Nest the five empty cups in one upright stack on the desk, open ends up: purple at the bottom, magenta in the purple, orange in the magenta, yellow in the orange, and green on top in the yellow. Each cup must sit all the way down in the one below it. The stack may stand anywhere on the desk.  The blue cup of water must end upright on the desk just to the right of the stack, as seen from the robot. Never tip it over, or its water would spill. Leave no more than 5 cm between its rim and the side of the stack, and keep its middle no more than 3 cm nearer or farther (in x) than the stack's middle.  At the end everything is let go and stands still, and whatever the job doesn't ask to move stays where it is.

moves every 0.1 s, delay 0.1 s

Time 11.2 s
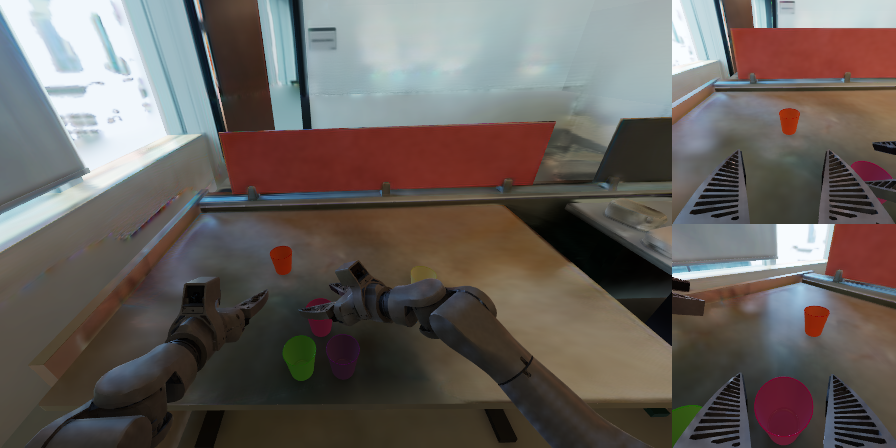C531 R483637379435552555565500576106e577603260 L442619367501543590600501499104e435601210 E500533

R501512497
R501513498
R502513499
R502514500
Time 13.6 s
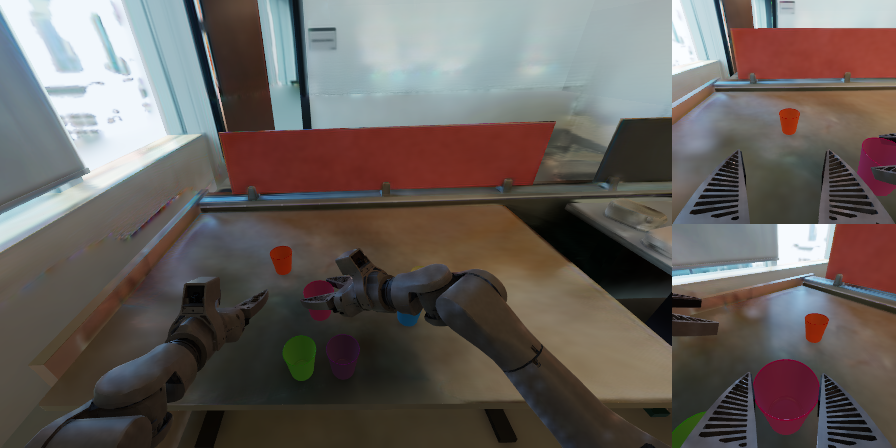C531 R484627378435553554565500576085e576603263 L442619367501543590600501499104e435601210 E500533

R500487503
R501494502
R500494502
R500495502
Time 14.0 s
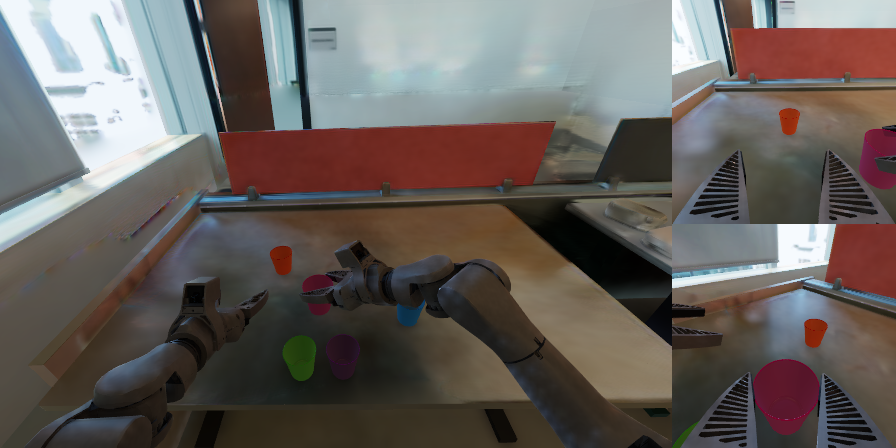C531 R483623378435553555565500576085e576602265 L442619367501543590600501499104e435601210 E500533

R500495502
R500496502
R500497501
hold
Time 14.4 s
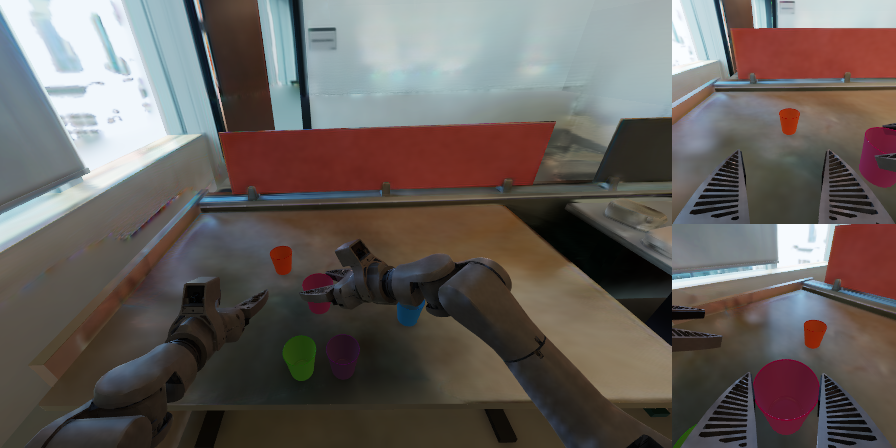C531 R484622378435553555565500576085e576602265 L442619367501543590600501499104e435601210 E500533

hold
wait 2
L500501502e501501503
L501505508e500503509
L502511517499500499500e500506517
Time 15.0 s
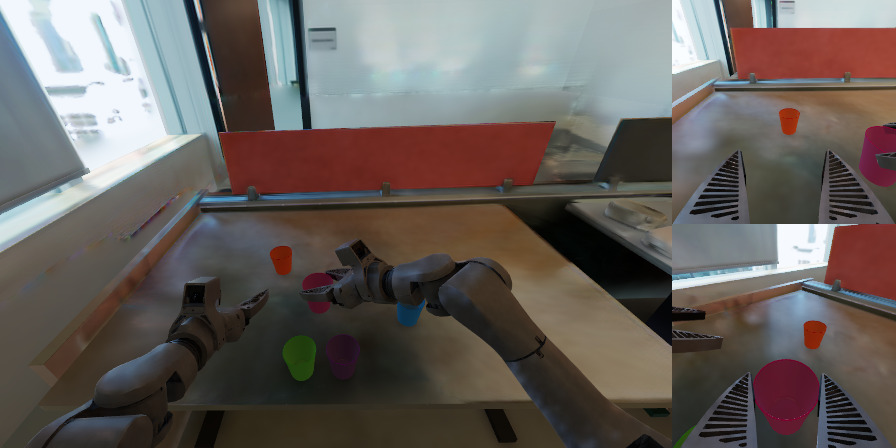C531 R484622378435552555565500576085e576602265 L442619368501543590600500499104e435601212 E500533

L501516526e499508527
L504519535499501498500e499509534
L506521543e498509542
L508520549499501498500e498508548
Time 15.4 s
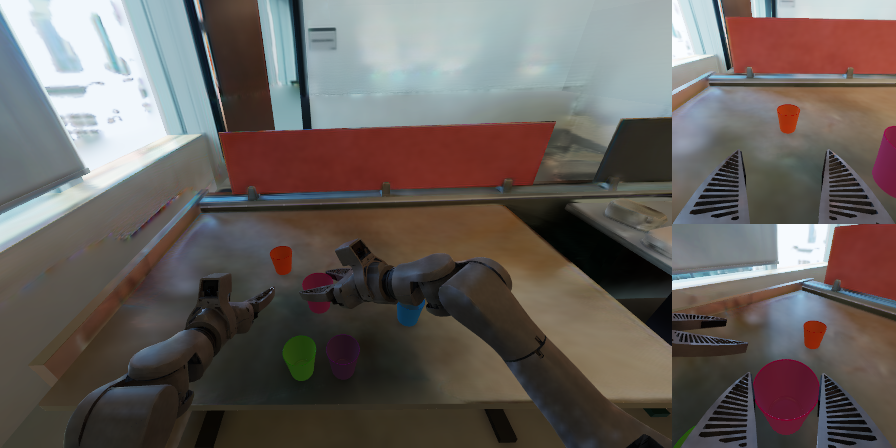C531 R484622378435552555565500576085e576602265 L443627379502545589600499498104e435604222 E500533

L509519553498502498500e498505554
L508516557e497502558
L508513560499501500500e497498559
L507510560498501500500e498493561
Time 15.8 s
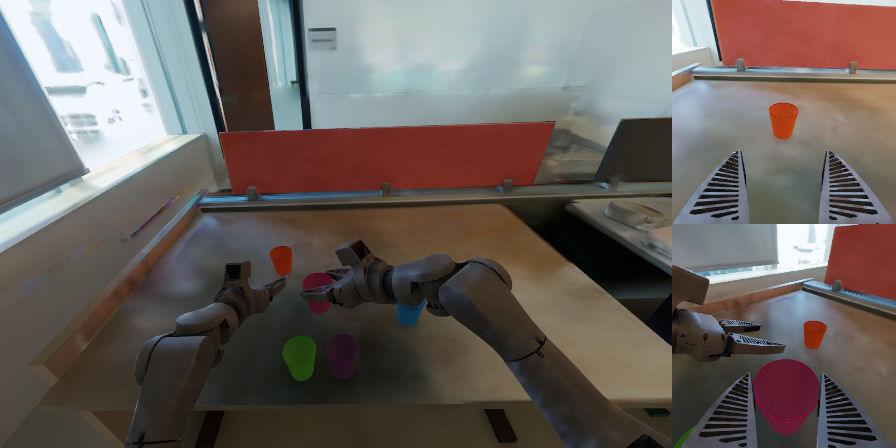C531 R484622378435552555565500576085e576602265 L447637399505548588600497496104e434605242 E500533

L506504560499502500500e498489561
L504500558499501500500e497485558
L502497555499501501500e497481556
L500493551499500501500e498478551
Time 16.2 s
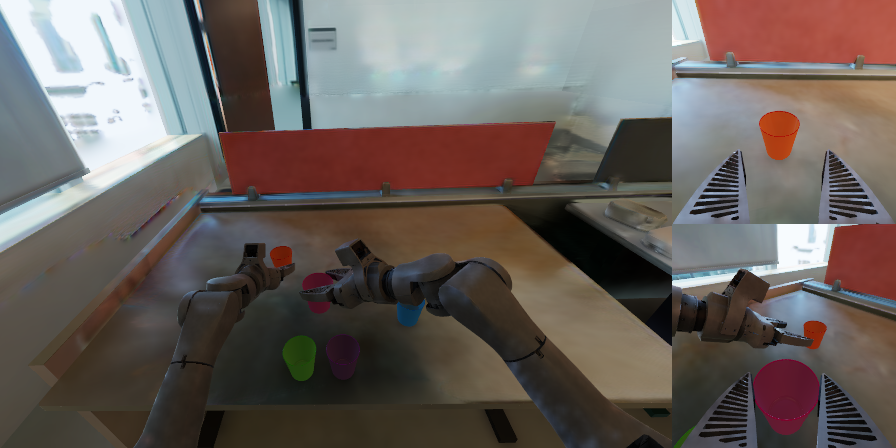C531 R484622378435552555565500576085e576602265 L449642422506551586600497495104e433601265 E500533

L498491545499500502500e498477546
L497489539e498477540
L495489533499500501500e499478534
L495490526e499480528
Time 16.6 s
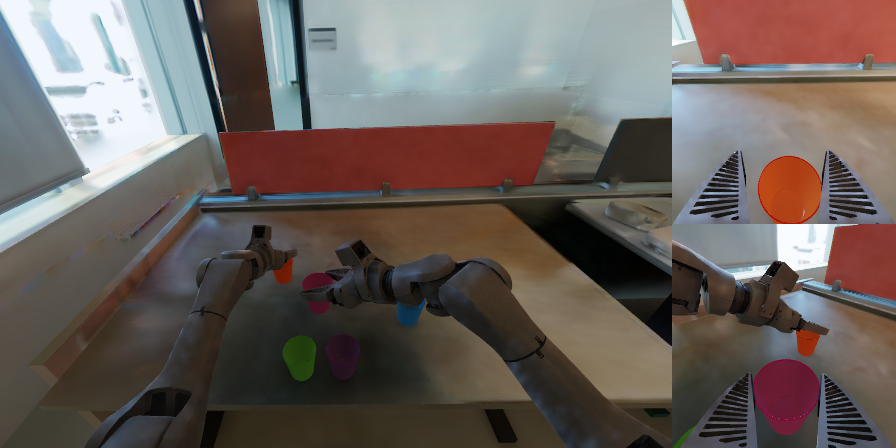C531 R484622378435552555565500576085e576602265 L448640438505553585600499495104e433593282 E500533

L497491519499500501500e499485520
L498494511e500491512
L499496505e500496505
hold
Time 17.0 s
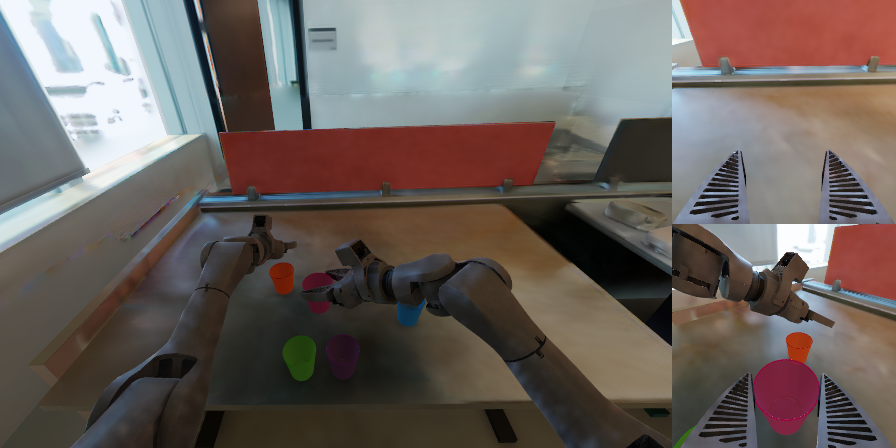C531 R484622378435552555565500576085e576602265 L448637444505554584600499495104e433588289 E500533

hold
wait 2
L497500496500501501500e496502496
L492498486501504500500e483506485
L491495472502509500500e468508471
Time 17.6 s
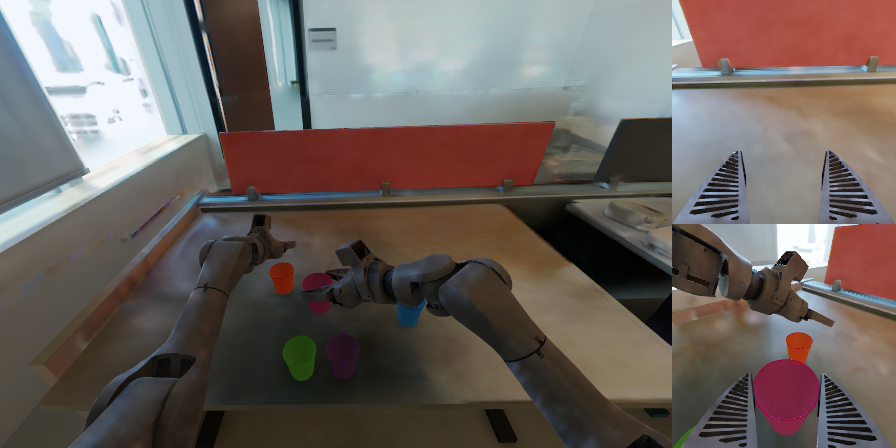C531 R484622378435552555565500576085e576602265 L447637444506553585600500493104e430588288 E500533

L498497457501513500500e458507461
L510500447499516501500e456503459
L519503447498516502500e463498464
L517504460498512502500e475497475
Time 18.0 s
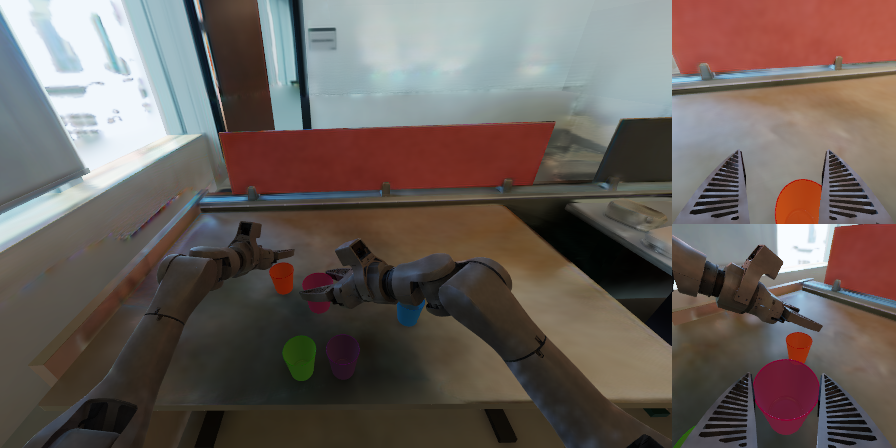C531 R484622378435552555565500576085e576602265 L450634428522552583597500474104e417590276 E500533

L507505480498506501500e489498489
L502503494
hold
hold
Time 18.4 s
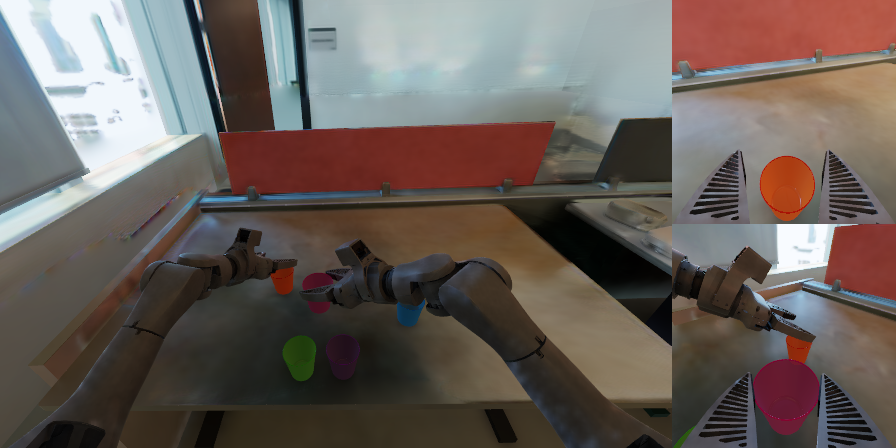C531 R484622378435552555565500576085e576602265 L453635420528554580594500467104e411589271 E500533

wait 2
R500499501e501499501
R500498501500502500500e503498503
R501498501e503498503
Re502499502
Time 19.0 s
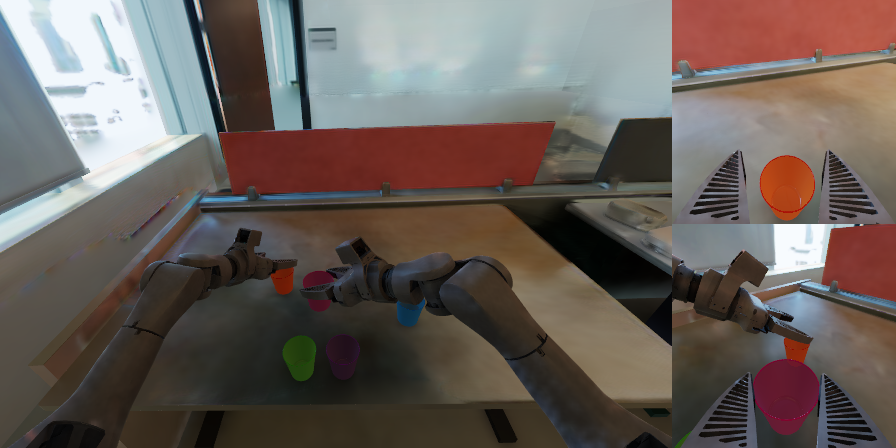C531 R484621379436552556566500575085e576602266 L453635420528554579594500467104e411589271 E500533

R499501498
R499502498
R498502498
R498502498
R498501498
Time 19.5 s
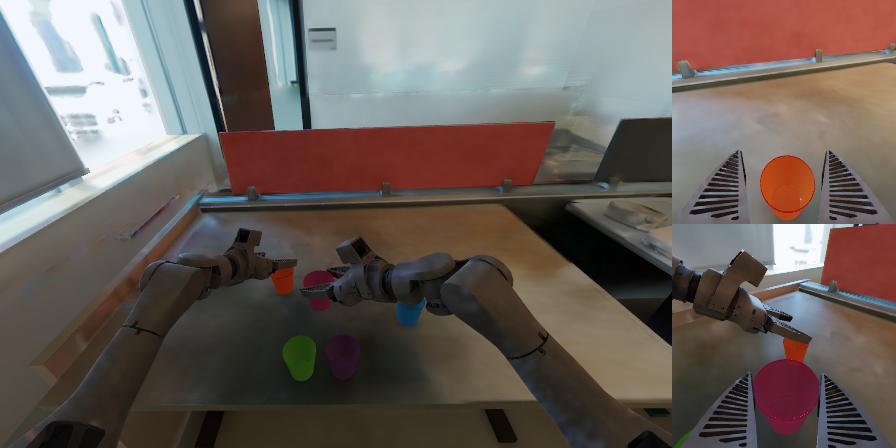C531 R484621379436552556566500575085e577601266 L452635420528554579594500467104e411589271 E500533

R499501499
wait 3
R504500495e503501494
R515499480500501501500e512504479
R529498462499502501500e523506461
